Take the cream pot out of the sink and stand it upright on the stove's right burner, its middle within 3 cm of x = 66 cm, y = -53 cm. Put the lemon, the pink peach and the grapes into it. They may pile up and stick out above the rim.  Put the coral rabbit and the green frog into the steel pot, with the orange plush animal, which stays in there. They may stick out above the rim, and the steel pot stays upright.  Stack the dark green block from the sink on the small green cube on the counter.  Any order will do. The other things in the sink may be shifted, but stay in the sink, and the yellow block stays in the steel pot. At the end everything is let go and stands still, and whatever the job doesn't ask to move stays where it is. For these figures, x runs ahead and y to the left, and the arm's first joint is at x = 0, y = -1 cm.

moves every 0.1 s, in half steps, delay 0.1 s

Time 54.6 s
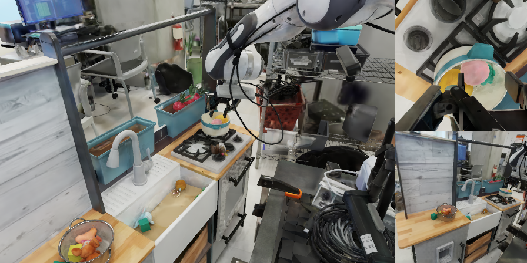C530 R518628498485598516403489477053e570508394

R457512377505472463500
R463510379504470460530
R465504380502468460530
R462512381501470461527
R462528386502472464517
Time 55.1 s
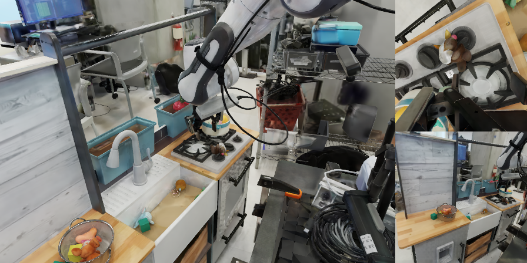C530 R506630465514597517416521450070e553499376

R466556396503474468508
R468570408503478473500
R472572425502484479500
R474568439503486484500
R479556454501490487500
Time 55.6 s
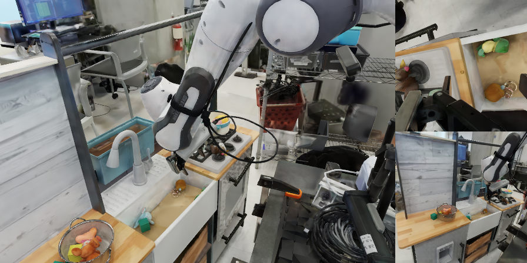C530 R497645438534591524437541434083e540507361

R484548462500492489500
R487534475501494494500
R490524483502496496500
R497512492
R497504497
